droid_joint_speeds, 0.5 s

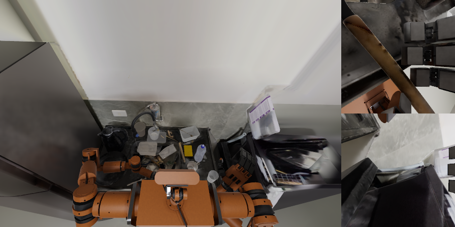R joints 86 -69 -135 -103 -121 102 116, 325 -433 265, 79 -2 -61, -1 100 -3, 114, tips -129 -30 147, -227 -162 111, -204 -195 108, -175 -220 96. L joints -141 -64 -1 107 23 30 114, 127 14 141, 0 5 -100, 42 -91 -4, 16, tips -132 66 123, -124 96 117, -88 109 114, -64 133 103. Camera -120 35 1258, 68 -2 -74, 0 -100 3

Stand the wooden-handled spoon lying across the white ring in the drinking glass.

[0.00, 0.00, 0.00, 0.00, 0.00, 0.00, 0.00, 0.00, 0.000, 0.000, 0.000, 0.000, 0.000, 0.000, 0.000, 0.000, 0.000, 0.000, 0.000, 0.000, -0.01, 0.01, 0.00, 0.03, 0.00, -0.01, -0.02, 0.70, 0.000, -0.005, 0.004, -0.019, 0.021, 0.017, -0.039, 0.042, 0.017, -0.037, 0.043, 0.020]
